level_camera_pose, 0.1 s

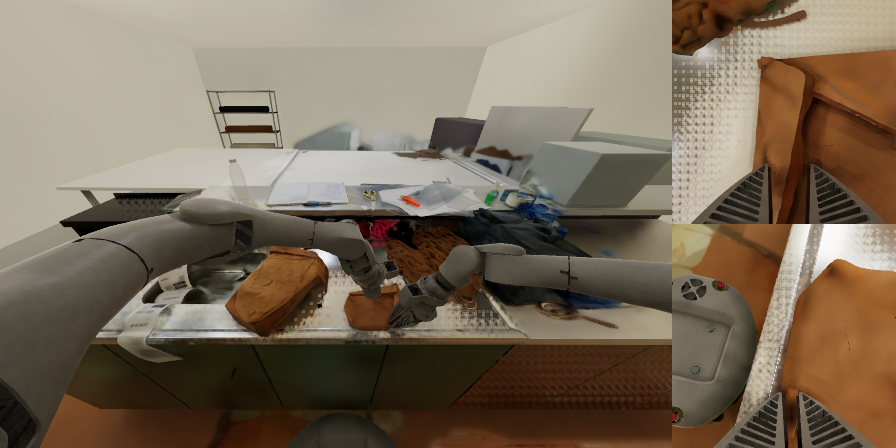R 190 634 352, -43 90 3, -23 -14 96, 8. L 155 625 468, 30 89 34, 26 27 -93, 26. Base. Camera 661, 0 54 84, 100 0 0
R548658338457590503477486596008 L539656367530589534526527407026 B500500500

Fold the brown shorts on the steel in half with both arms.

R548658338457590503477486596000 L539657367530589534526527407027
